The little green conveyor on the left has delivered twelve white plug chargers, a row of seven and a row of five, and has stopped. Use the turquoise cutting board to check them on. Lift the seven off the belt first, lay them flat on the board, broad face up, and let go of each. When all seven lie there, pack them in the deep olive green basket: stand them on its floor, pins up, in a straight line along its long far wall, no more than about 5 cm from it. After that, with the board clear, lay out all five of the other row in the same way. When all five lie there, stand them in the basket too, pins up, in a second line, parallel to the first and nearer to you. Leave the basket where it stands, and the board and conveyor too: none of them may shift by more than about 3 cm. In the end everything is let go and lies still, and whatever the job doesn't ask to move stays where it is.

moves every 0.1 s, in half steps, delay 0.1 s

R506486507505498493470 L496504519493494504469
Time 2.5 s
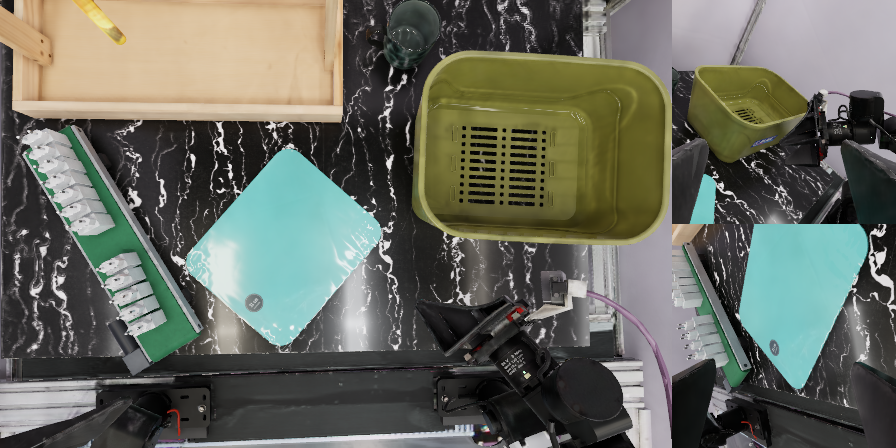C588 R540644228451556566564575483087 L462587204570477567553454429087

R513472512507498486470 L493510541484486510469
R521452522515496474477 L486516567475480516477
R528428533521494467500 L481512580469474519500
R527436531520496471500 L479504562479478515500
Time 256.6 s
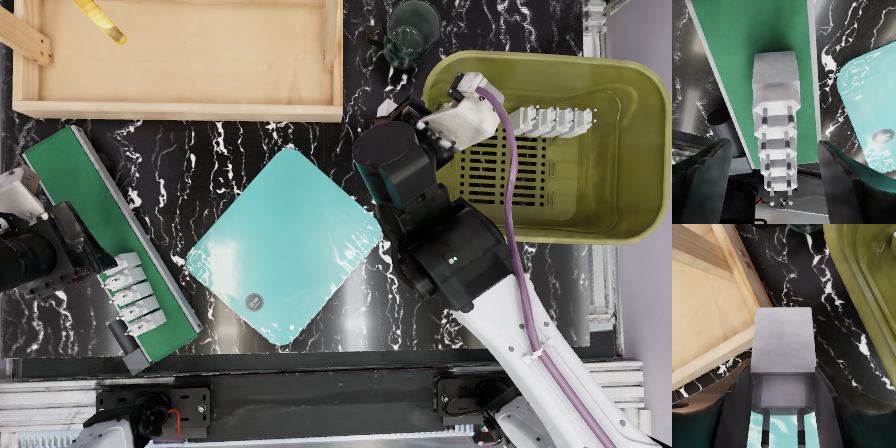C588 R527638288514565575584533456036 L415653235504600509592493539056

R568408512500518529490
R569418507500520529490
R568434503496520529490
R575442504494520530490
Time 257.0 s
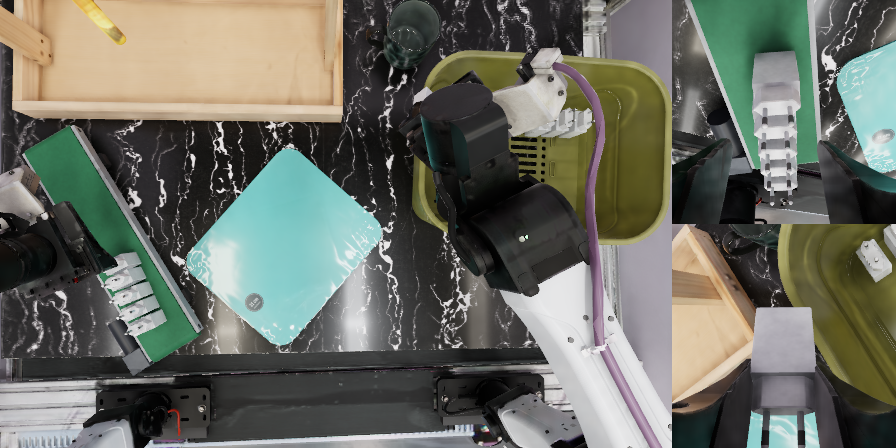C588 R538634290515571568575536445036 L415653235504600509592493539056

R588448511492526530490
R589464515490528531490
R570478511490522527490
R566500510486522528490
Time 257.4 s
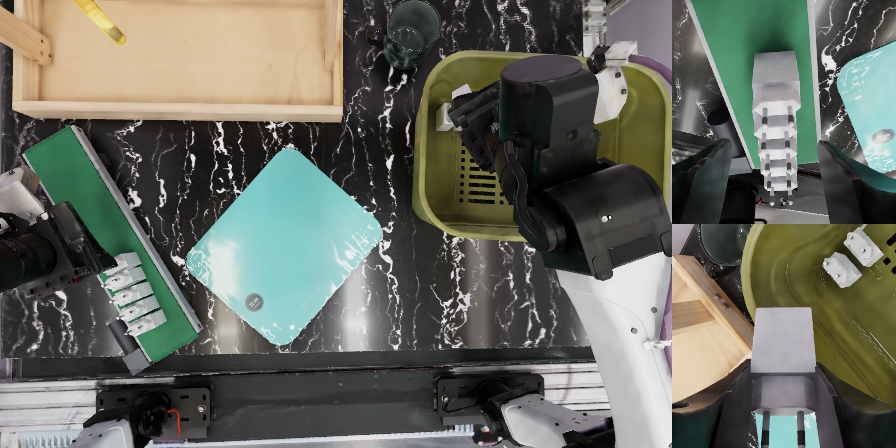C588 R553632292516578560562540432036 L415653235504600509592493539056

R565512508483524526490
R555504508487522525490
R558508512487526525490
R556514510486528528490
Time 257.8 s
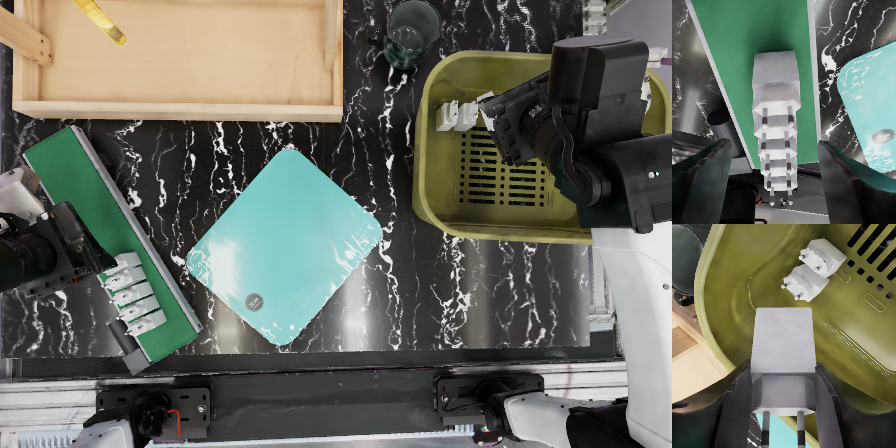C588 R563640292515587548549535421036 L415653235504600509592493539056

R543508511491524523490
R545520510487526523490
R543526509485528526490
R533512511491524523490
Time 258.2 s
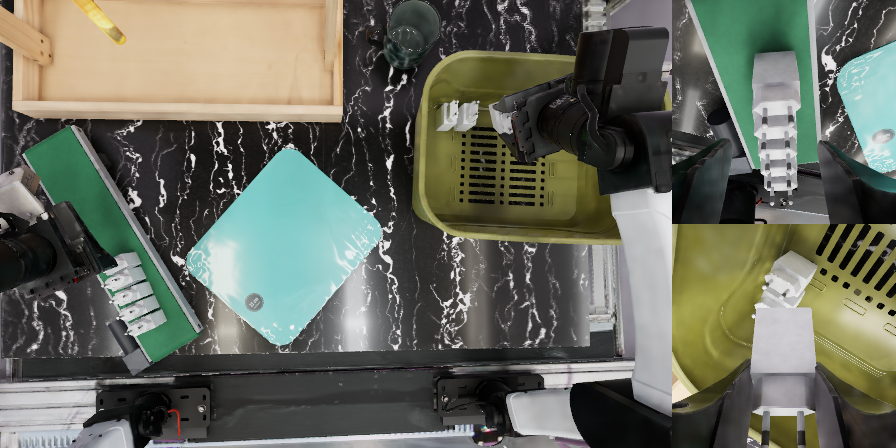C588 R569648292511593535536529411036 L415653235504600509592493539056

R537524510489528523490
R533532509485530526490
R521516512493524522490
R520528514489528525490
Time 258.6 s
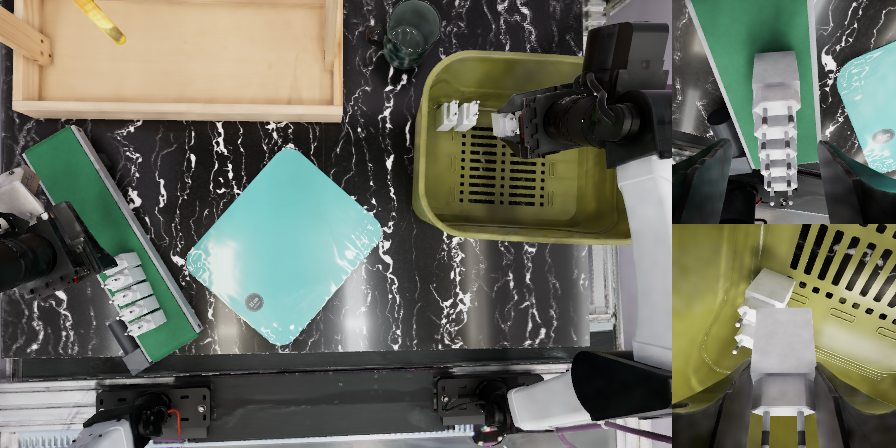C588 R575658293506597523521521405036 L415653235504600509592493539056

R515536513485530526490
R504544518484530530490
R500546520484528530490
R496534517487524525490
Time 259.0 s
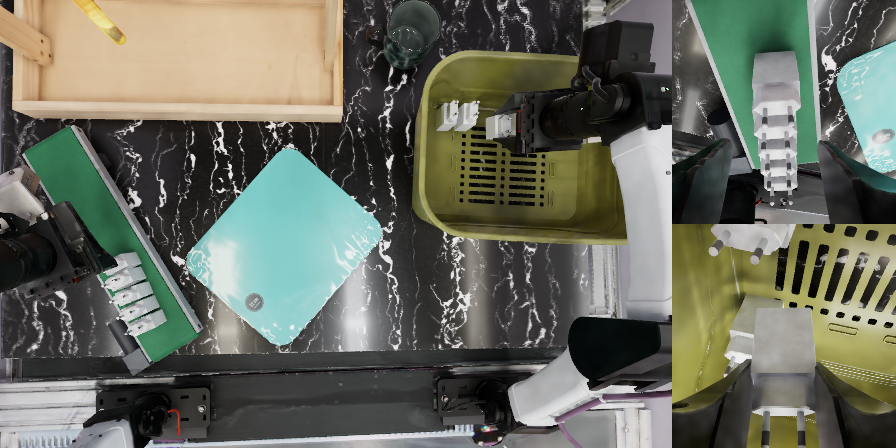C588 R575670293497599512507512401036 L415653235504600509592493539056

R495512524496518519490
R498498527501512512490
R504492526504508507490
R508490525505506505490
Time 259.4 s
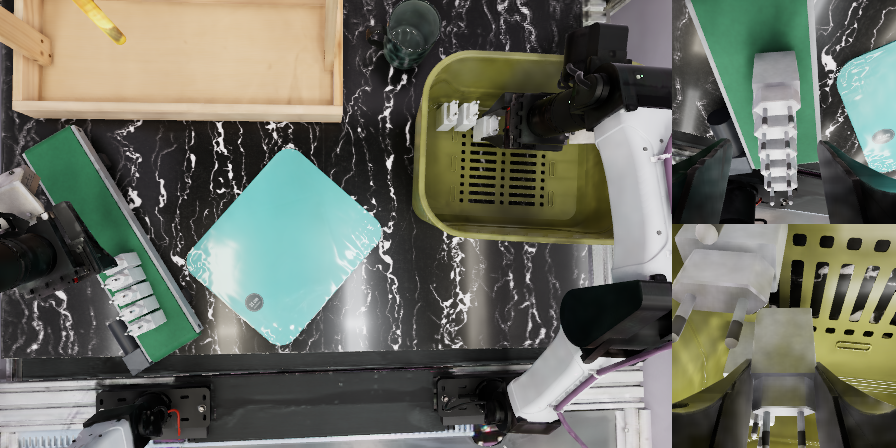C588 R574676296492599507501507400036 L415653235504600509592493539056

R508490519503506503490
R508488519505506503490
R508482519505504503490
R508486517505504503490
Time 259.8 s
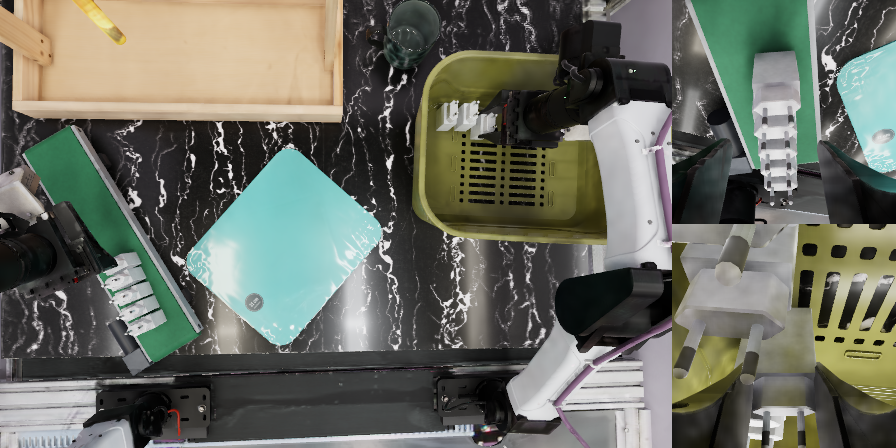C588 R574678296492600505501505400036 L415653235504600509592493539056

R509490521505504503490
R509494521507504503490
R509494521507504503490
R509494521507504503490
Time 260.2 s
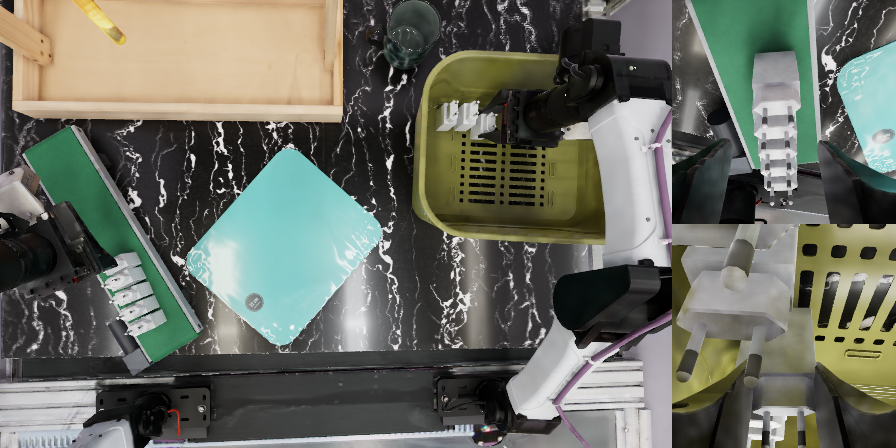C588 R574678296491600504501504400036 L415653235504600509592493539056

R509494521507504503490
R509494521507504503490
R509492521509504502490
R509492521509504502490
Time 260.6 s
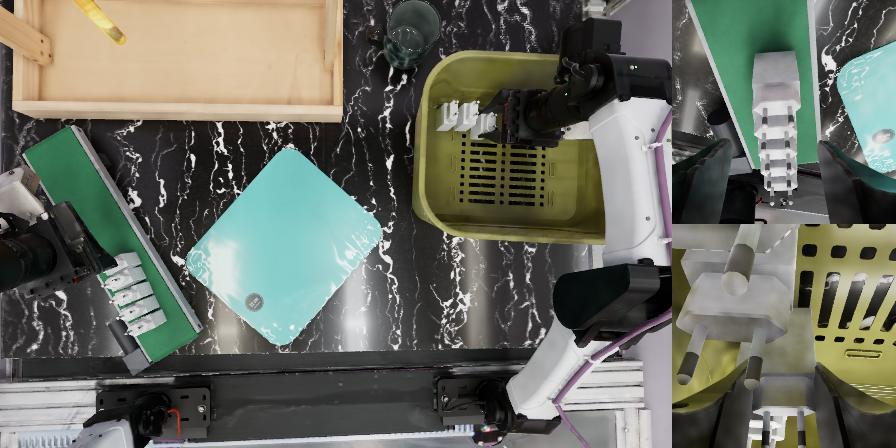C588 R574678296491600504501504400036 L415653235504600509592493539056

R506492519508504500490
R506492519508504500490
R506492517508502500490
R505492515506502499490
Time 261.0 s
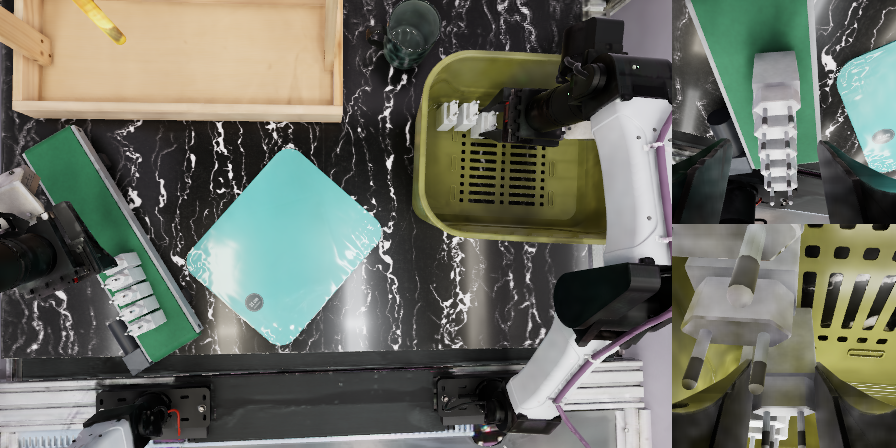C588 R574678297490599505500505400036 L415653235504600509592493539056

R505494513506502499490
R502494508
R502494498
R502494491
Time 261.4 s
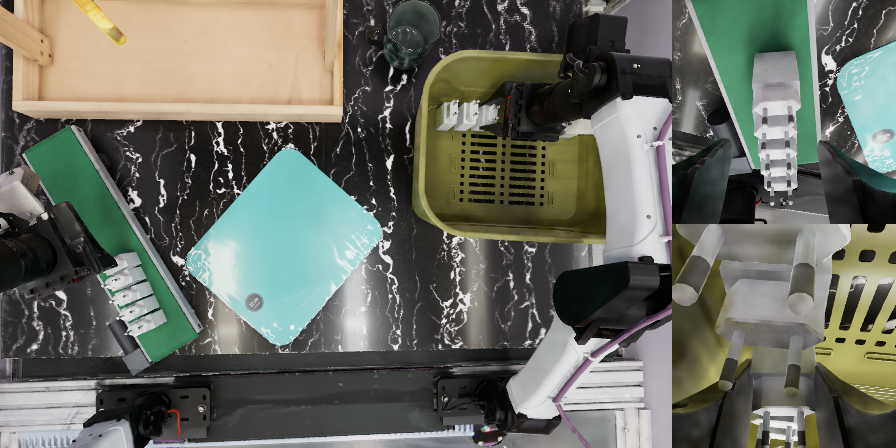C588 R575678301490599509499509400036 L415653235504600509592493539056

R501496485
R501496485
R501496485
R501496487
R500496490
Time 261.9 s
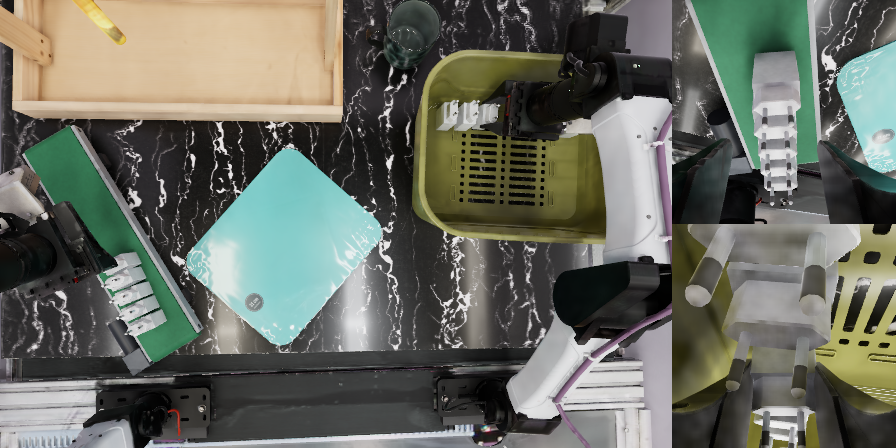C588 R575678300490599509499509400036 L415653235504600509592493539056

R500496490
R500496490
R500496490
R500496492
R498496492
R501496494
R499496494
R499496496
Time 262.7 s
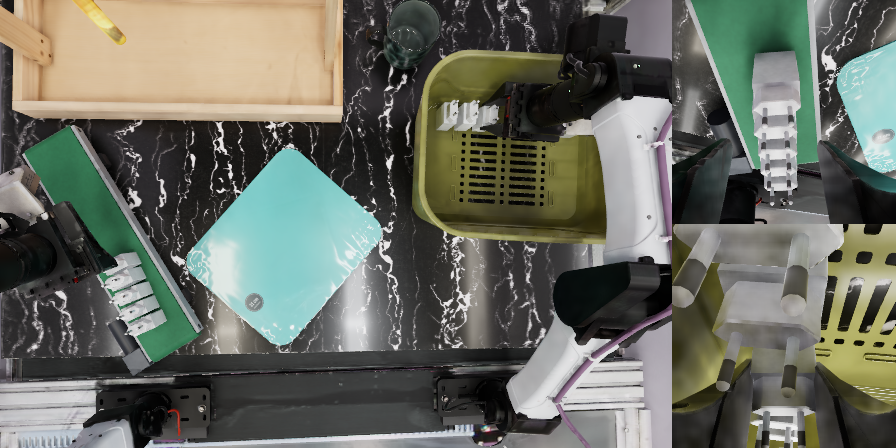C588 R575678299491599508498508400036 L415653235504600509592493539056

R500496500
R498496502
R499496506
R500496508
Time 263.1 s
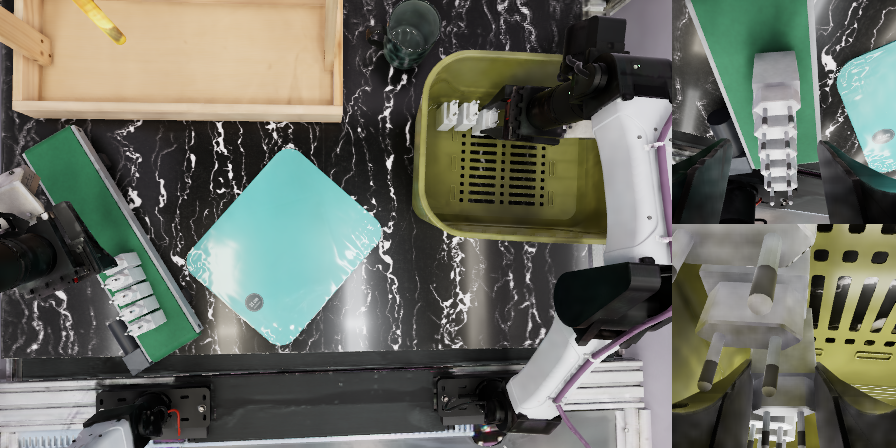C588 R575678298490599506498506400036 L415653235504600509592493539056

R500496508
R500496508 L502530500491496496500
R500498508 L504560501480492494500
R500498508 L506578501476492493500
R500498508504498501517 L504596499470492492500
R499498506504498501517 L504598499470494494500
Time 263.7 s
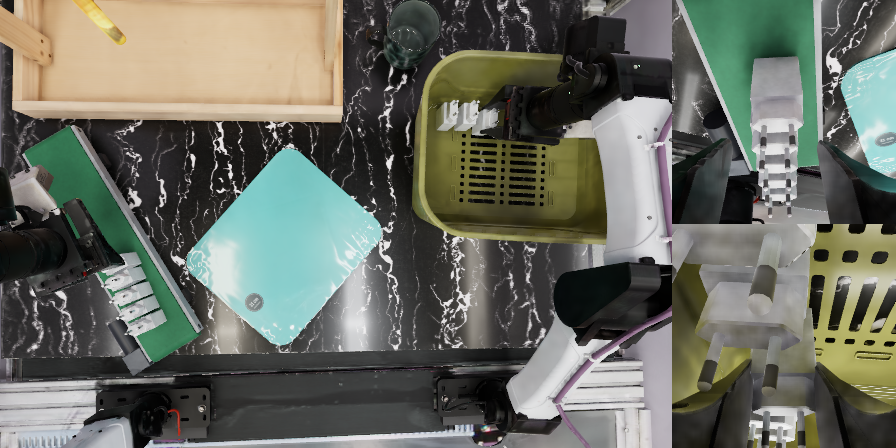C588 R575678298490599506498506400037 L415662235506600498591495542056

R499498506502498502514 L503570503481496496500
R499480504506500501500 L503544503489496498500
R499462504510500500500 L500518502
R499432504516500500500 L500506500
